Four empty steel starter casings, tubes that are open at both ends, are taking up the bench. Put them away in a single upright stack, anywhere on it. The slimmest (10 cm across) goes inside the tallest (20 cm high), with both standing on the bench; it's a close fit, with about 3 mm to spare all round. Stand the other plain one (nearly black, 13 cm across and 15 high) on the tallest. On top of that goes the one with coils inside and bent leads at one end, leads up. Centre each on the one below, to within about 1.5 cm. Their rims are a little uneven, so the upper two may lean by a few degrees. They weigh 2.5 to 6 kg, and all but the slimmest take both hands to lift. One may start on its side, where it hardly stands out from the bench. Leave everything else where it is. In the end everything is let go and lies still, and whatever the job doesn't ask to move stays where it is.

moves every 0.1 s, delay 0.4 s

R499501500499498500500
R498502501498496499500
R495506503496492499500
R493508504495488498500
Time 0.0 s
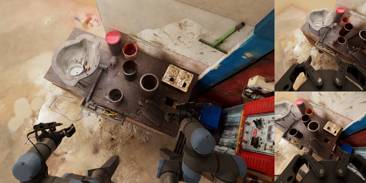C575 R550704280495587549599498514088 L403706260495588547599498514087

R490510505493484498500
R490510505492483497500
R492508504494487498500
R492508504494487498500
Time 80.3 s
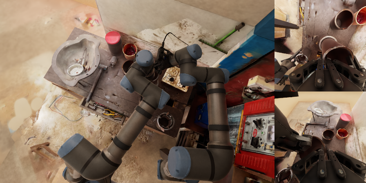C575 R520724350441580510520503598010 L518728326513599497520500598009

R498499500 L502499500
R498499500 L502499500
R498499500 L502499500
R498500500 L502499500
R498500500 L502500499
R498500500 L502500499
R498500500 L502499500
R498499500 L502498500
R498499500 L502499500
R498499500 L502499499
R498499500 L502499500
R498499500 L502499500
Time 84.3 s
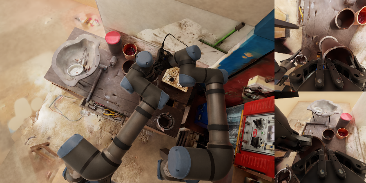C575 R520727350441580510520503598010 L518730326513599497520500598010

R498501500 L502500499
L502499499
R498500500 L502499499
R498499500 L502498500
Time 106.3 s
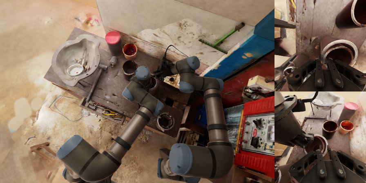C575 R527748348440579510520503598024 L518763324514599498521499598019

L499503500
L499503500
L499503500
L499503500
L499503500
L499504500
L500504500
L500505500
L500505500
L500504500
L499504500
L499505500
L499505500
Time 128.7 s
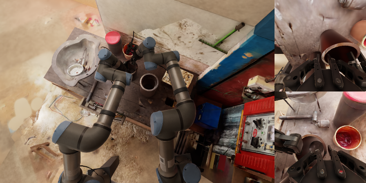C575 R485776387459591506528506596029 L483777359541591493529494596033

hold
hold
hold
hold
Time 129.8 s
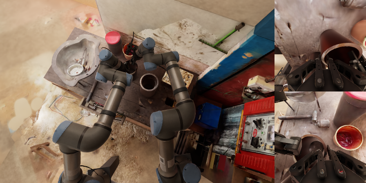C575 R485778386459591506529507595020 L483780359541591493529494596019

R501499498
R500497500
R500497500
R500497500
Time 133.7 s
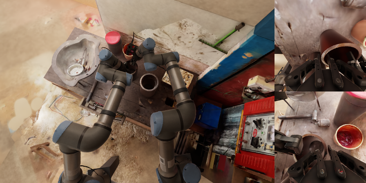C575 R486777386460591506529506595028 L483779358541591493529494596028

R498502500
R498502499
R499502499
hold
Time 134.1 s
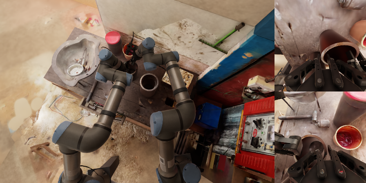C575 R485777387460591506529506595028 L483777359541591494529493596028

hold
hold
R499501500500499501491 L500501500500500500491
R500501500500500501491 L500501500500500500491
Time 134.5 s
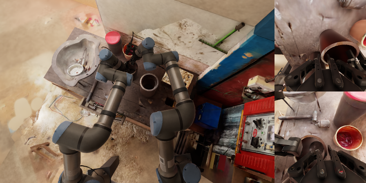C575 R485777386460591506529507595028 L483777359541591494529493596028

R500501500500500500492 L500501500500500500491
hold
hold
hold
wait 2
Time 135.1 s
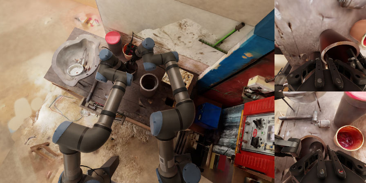C575 R484778386460591506529507595019 L483777359541591494529493596019

hold
hold
R500499501500500500481 L500500500500500500480
R500499501500500500481 L500500500500500500480
R500499501500500500481 L500500500500500500481
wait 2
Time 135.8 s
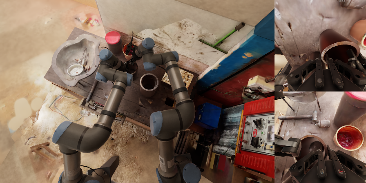C575 R484777386460591506529507595018 L483777359541591494529493596019

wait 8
R499500500 L501499500
R499500499 L501497500
R499500499 L501497500
R499500500 L502497500
R499499500 L502496500
L502496500
R499498500 L502496500
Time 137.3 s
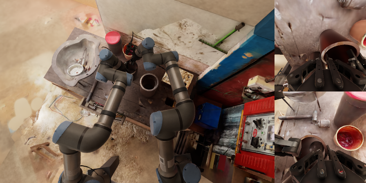C575 R484777386460591506529507595018 L483777359540591494529494596018

R498498500 L502495501501501499490
R498497501 L502495501
R498497501 L503494501
R498496501501499501490 L503494501
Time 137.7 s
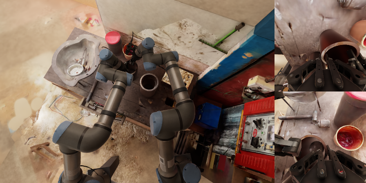C575 R484777386460591505529507595018 L483777359540591494529494596018

R498496501 L503493501
R498495501 L503493501
R498495501 L503493501
R498494501 L503492501
R498494501 L503492501
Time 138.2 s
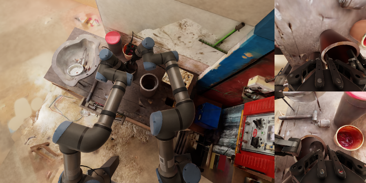C575 R484777386460591505529507596018 L483777359540591494529494595018

R498494501 L503492501
R498494501 L503492501
R498494501 L503492501
R498493501 L503491501
R498493501 L503491501
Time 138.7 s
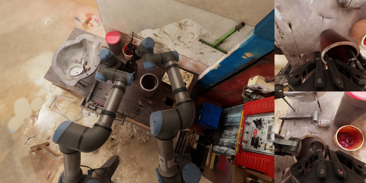C575 R484777386460591505528507596018 L483777359540591493529494595018

R498492501 L503490501
R498491502 L503490502
R498490502 L503489502
R498490502 L503488502
R497491500 L503490500
R497491501 L503489501
R497491501 L503489501
R497491501 L503490501
R497493501 L503491501
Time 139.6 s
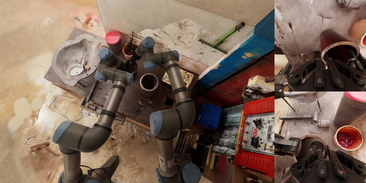C575 R485776386460591505528507596018 L483776359540591493529494595018

R497493501 L503491501
R497493501 L503491501
R497493501 L503491501
R497493501 L503491501
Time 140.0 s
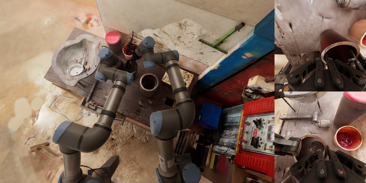C575 R485776386460591505528507596018 L483776359540591494529494595018

R497493501 L503491501
R497492500 L503490500
R498490500 L503489500
R498487499 L504485499
R499484499 L505482499
R500480498 L506478498
R501477498 L507475498
R502472497 L508470497
R503470497 L508468497
R503466496 L509465496
R503465496 L509464496
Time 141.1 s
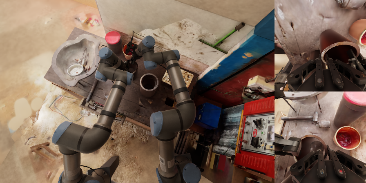C575 R485772385460591505529508596018 L484772358540591493529494595018

R503464495 L509462495
R503465495 L509463495
R503465495 L508463495
R503465495 L509463495
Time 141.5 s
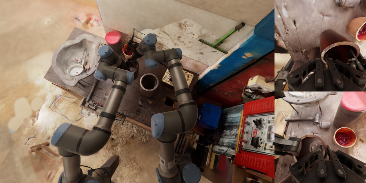C575 R487764384460591505529508596018 L486763356540591493529494595018

R503465495 L509463495
R503465495 L509463495
R503465495 L508463495
R503465495 L508463494
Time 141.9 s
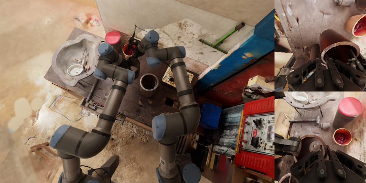C575 R489754382460591505529508596018 L488754355540591493529494595018

R503465494 L509463494
R503465495 L509463494
R503465495 L509463494
R503466494 L508464494
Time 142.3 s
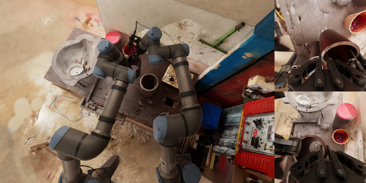C575 R491744380460591505529508596018 L490744353540591493529494595018

R504468494 L509465493
R504469493 L510467493
R505472492 L510470492
R505474492 L511472491
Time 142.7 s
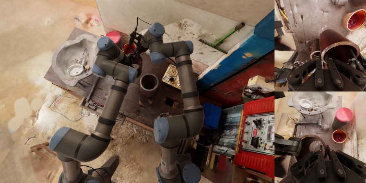C575 R493735378460591505529508596018 L492734351540591493529494596018

R506479490 L512477490
R507483490 L512480490
R509487489 L514484488
R508489488 L514487488
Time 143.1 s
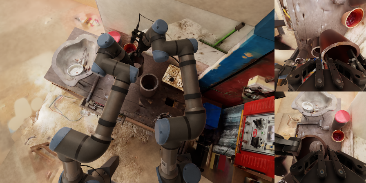C575 R496727376460591505529507596018 L494727348540591493529494595018

R505492492 L510489491
R505493492 L511490491
R506494491 L512491491
R506494491 L511491491
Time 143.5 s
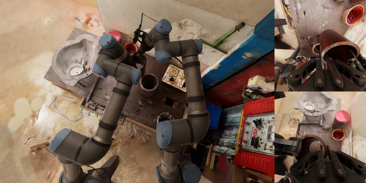C575 R499724372460591505529507596018 L498724345540591493529494596018

R505493492 L511491491
R506494491 L512491490
R505495491 L511492491
R506494492 L511491491
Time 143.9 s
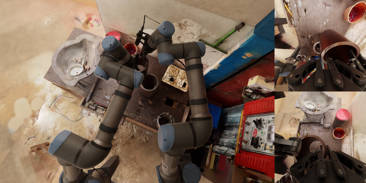C575 R502723369460591505529507596018 L501723342540592493529494595018

R506494491 L512491490
R506494491 L511491491
R505494492 L511491491
R506494491 L512491491
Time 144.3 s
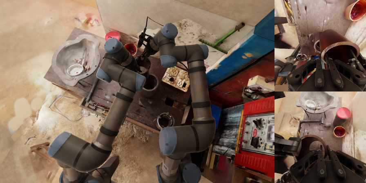C575 R505723367460591505529507596018 L503723340540592493529494595018

R505494491 L511491491
R506494492 L511491491
R505495491 L511492491
R506495491 L511492491
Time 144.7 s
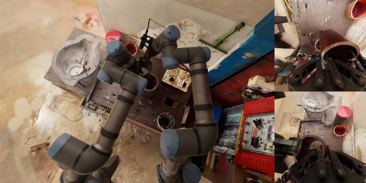C575 R508723364460591505529507596018 L507723336540592493529494596018

R505494493 L511491492
R504494492 L510491492
R505495491 L511491491
R505494492 L510491492
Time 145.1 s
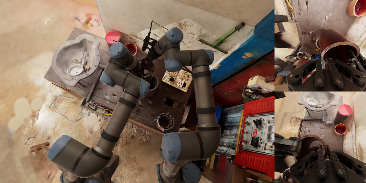C575 R511723361460591505529507596018 L510723333540592493529494595018

R504495493 L510491492
R504495493 L510491493
R503495494 L509492493
R503495495 L509491494
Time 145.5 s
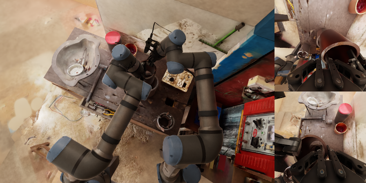C575 R514723358460591505529507596018 L512723331540592493529494596018

R502495494 L508491494
R502495495 L508491494
R501495495 L507491495
R500495496 L506491496
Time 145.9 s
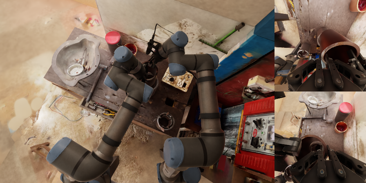C575 R516723356460591505528507596018 L515723329540592494529494596018

R500495496 L506491496
R499495497 L505491496
R500495497 L506491496
R499495497 L505492497
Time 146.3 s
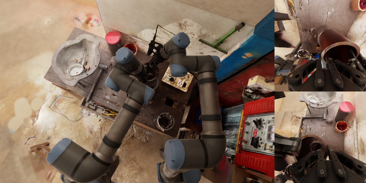C575 R518723355460591505529507596018 L516723327540592493529494596018

R500495497 L506492497
R499495497 L505492497
R499495497 L505491497
R499495497 L505491497
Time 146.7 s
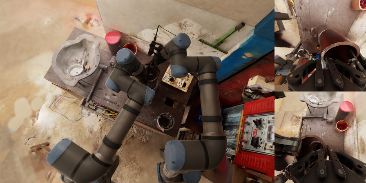C575 R519723354460591505529507596018 L517723326540592494529494596018

R499495498 L505491497
R499495498 L505491497
R498495497 L504492497
R499495497 L505492497
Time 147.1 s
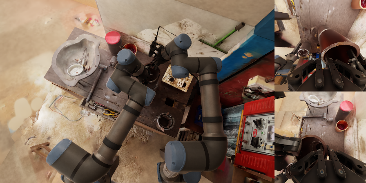C575 R519723353460591505529507596018 L518723326540592493529494596018

R499495497 L505492497
R499495498 L505491497
R499495497 L504491497
R498495497 L504492497
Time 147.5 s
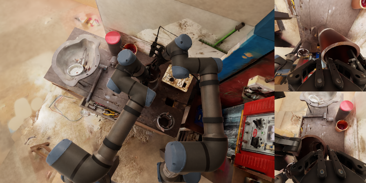C575 R520723353460591505529507596018 L518723325540592493529494596018

R498495498 L504492498
R497496499 L503492498
R497495499 L503491499
R497495499 L503491499
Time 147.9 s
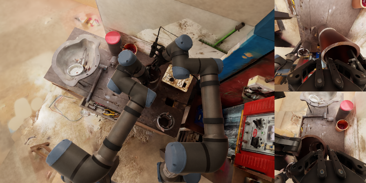C575 R520723352460591505529507596018 L519723325540592493529494595018

R497495500 L503491499
R497495499 L503491499
R497495499 L503491499
R497495499 L503491499
R497496500 L503492499
R497496500 L503492499
R497496500 L503493499
R497497500 L503493499
R497498500 L503494499
R497499499 L503495499
R497498500 L503494499
R497498500 L503494499
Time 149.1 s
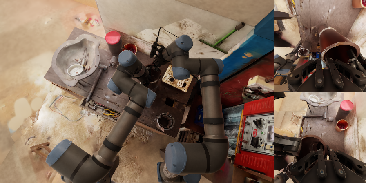C575 R520723352460591505529507596018 L519723324540592494529494595018

R497498500 L503494499
R497498500 L503494499
R497498499 L503494499
R497498500 L503494499
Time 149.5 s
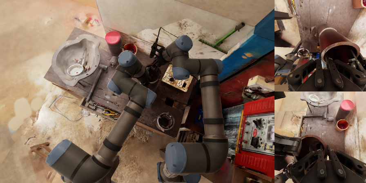C575 R520724352460591505528507596018 L519724324540592493529494596018

R497498500 L503494499
R497497500 L503493499
R497497499 L502493499
R497497499 L502493499
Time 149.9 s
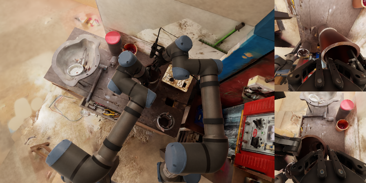C575 R520725352460591505528507596018 L519725324540592494529494596018

R497497499 L503493499
R497496500 L503492499
R497496500 L503492499
R497496500 L503492499
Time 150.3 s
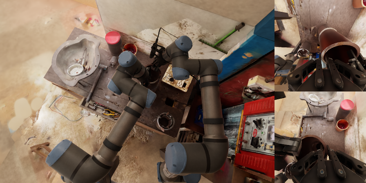C575 R520725352460591505528507596018 L519725324540592494529494595018

R497496500 L503492499
R497496500 L503492499
R497497500 L503493499
R497498500 L503493499
R497498500 L503494499
R497499500 L503494499
R497498500 L503494499
R497498499 L503494499
R497498500 L503494499
R497499499 L502494499
